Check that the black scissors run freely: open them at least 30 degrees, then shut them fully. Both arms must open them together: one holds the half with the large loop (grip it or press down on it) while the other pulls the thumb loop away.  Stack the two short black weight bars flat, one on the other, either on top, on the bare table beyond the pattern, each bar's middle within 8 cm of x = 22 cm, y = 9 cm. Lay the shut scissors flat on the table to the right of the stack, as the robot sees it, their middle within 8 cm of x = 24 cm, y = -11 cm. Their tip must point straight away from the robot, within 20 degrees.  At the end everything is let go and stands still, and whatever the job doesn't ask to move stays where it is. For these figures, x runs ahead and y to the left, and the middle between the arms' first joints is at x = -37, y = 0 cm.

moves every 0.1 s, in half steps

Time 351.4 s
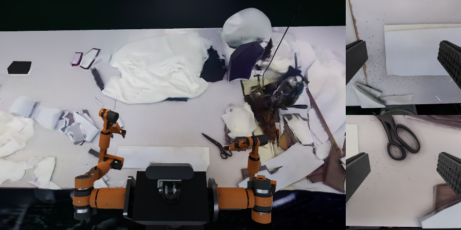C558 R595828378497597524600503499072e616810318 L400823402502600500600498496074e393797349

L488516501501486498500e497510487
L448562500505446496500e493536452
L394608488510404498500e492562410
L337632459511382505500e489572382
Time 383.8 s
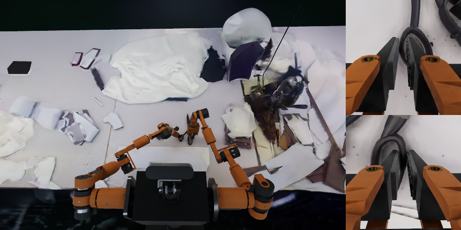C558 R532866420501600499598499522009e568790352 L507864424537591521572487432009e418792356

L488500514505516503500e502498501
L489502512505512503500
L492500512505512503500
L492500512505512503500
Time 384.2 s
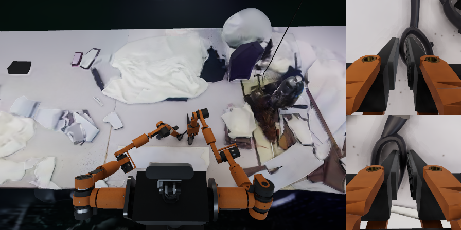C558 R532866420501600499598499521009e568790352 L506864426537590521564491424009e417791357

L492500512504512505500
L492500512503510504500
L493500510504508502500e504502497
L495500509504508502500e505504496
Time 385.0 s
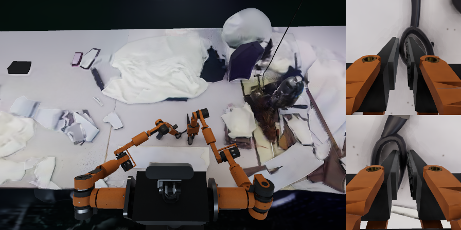C558 R532866420501600499598499522009e568790352 L504864430537591520553498415009e417789359

L497500505
L496500503502502501500
L498500504502504501500
L497502505502504501500
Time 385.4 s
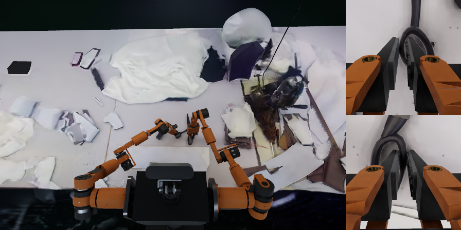C558 R532866420501600499598499522009e568790352 L503865430537591521550499414009e417788360

L497500505502504501500
L498500504502504501500
L497500505502504501500
L497500505502504501500
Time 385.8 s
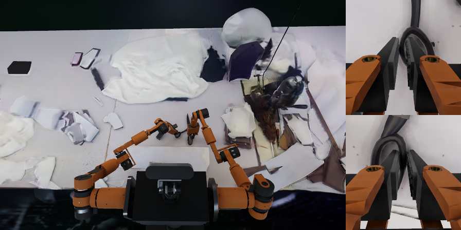C558 R532866420501600499598499522009e568790352 L503865431537591521547501412009e417788360

L497500505502504501500e506502496
L497500505e506502496
L495500504501502503500
L498500504502504501500
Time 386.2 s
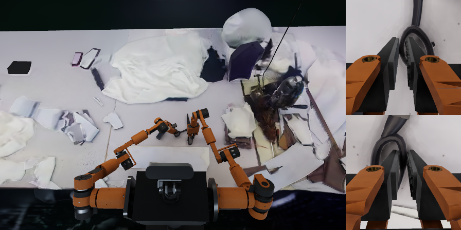C558 R532866420501600499598499522009e568790352 L502864433537591521545503411009e417787360

hold
hold
hold
hold
L504500493496494498500
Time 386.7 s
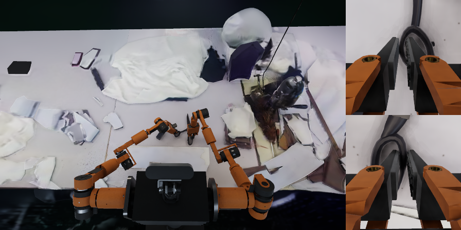C558 R532866420501600499598499521009e568790352 L502864433537591521545502411009e417788360

L506500485493486496500
L508500480491478495500
L510502476491476495500
L512502477491476495500
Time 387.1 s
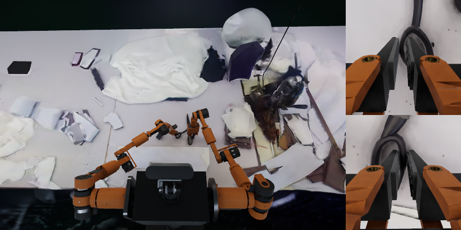C558 R532866420501600499598499522009e568790352 L504864429536591521559495420009e418791357

L515500476489474495500
L516500477489474495500
L516502477489476495500
L518500478489476495500
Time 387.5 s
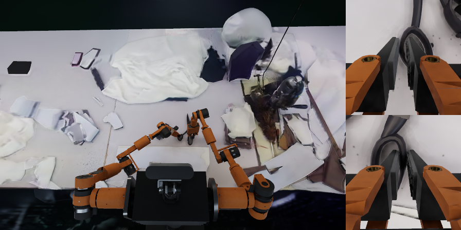C558 R532866420501600499598499522009e568790352 L506864425536591521572487432009e421794353

L519500481489474495500e506506492
L518502482491476495500e504502497
L516502486491480495500
L515500488492482494500
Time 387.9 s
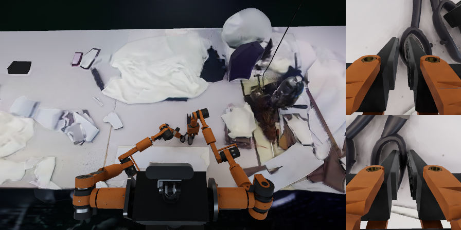C558 R532866420501600499598499521009e568790352 L511864420536591521583478449009e423795351

L515500488494482495500
L515500488493482496500
L517500489493482496500e508496502
L512500495496490498512e501494507
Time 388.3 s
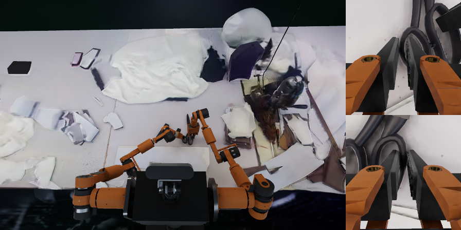C558 R532866420501600499597499523009e568790352 L514864418536591521588474461010e426796350

L503500499500498500512
L500500500500500500509
hold
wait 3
R500500500500502500514 L496488498
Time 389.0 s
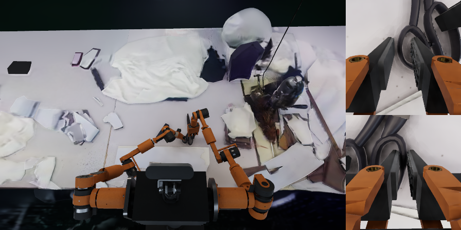C558 R532866420501600500598499522009e568790352 L514864418537591521588473461019e425796350

R500500500500502500511 L491478495
R500500500500500500510 L489476495
L489476495
L489476495
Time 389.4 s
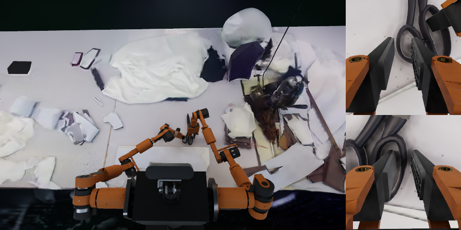C558 R532866420501600500598499521018e568790352 L513859416537591521588473461019e423796350

L488476496
L488476496e483494511
L488476496e483494511
L487476498
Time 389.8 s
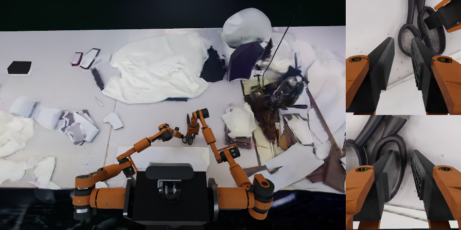C558 R532866420501600500598499521018e568790352 L510854415537591521588473461019e420795352

L488476496
L492484498
R502488501500500500505 L492486498500500500526
R500476500500500500505 L490482497500498500526
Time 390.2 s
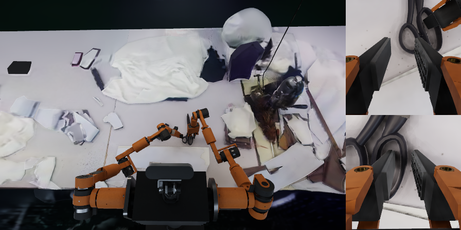C558 R532865420501600499598499521020e568790352 L508850415537591521588473461035e419795352

R500474500 L490480497500500500518
R500472500 L488482496
R500472500 L487482498
R500484500 L492488498
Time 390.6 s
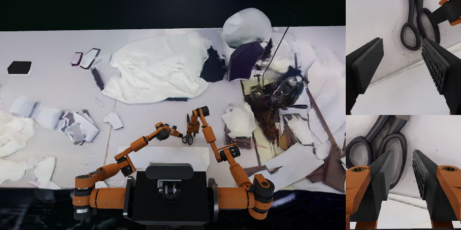C558 R532859420501600499598499521022e568789353 L506846414537591521588473461044e417795353

R502488501500500500540 L496494500500498500529
R504486500500500500540 L497496501500498500529
R504484500500500500539 L498496499500500500520
R504486502500500500521 L498496499
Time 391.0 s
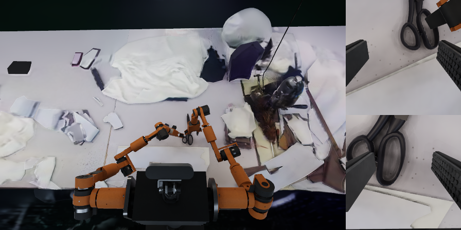C558 R532857419501600499598499521062e568789354 L506845414537591521588473462072e417795353

R502486501500500500510 L497496501
R503488499 L496496500
R503490499 L498496499
R502490501
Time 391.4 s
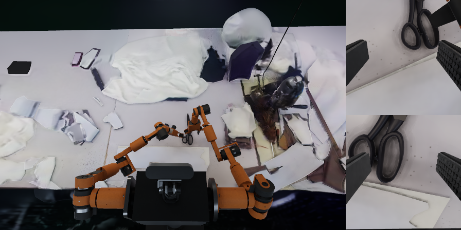C558 R533854420501600499598499521071e568788354 L505844414537591521588473462072e416795353

R502492501 L498498499
R502492501
R503492499 L498498499
R502494501
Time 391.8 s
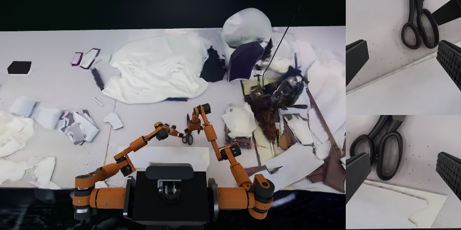C558 R533852420501600499598499521071e569788355 L505844414537591521588473462072e416795353

R502494501 L498498499
R503496499
R500496500 L500498500
R500496500 L498498499
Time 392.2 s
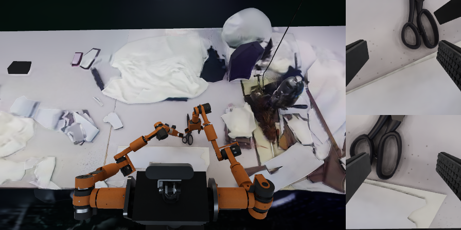C558 R534851420501600499598499521071e569788355 L505843414537591521588473462072e416795353

R500494500 L497498501
R500494500
R502496501 L500498500
R503496499 L498498499
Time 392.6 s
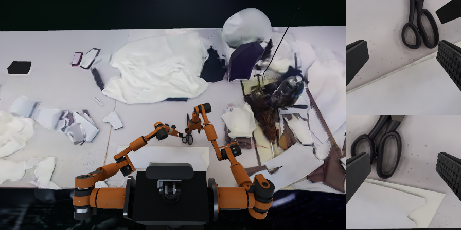C558 R534850420501600499598499521071e569788355 L505843414537591521588473462072e416795353

R500496500
R500496500 L500498500
R502494501
R502496501 L498498499
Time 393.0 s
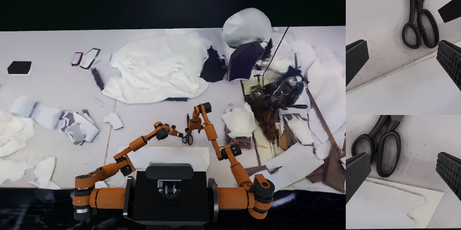C558 R534849420501600499598499521071e569787355 L505843414537591521588473462072e416795353

hold
hold
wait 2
R506498496e506506496
R522494489501502503500e520514492
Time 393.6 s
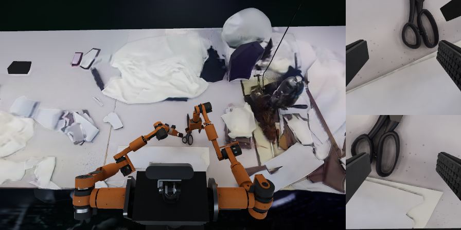C558 R535848419500600500598500521071e571788355 L505842413537591521588473462072e416795353

R544488480500504504500e539526486
R567484467497504505500e553532480
R582480454e566536473
R595476445501502503500e575540467
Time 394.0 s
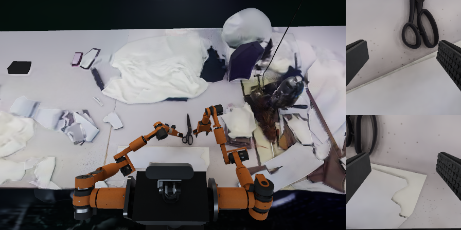C558 R550844411497600499598503519071e582795350 L505842413537591521588473462072e416795353

R599476434e577538459
R603478427501500498500e576534456
R594480427500498496500e569528457
R582484432499498493500e560520461
